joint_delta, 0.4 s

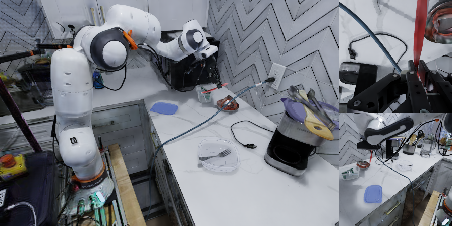R joints 4 13 10 -95 -37 119 80, 700 58 197, 34 -42 -84, 78 63 0, 12. Camera 109 -551 589, 35 74 -57, 90 -44 -2

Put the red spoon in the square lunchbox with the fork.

R462431477422545535492488
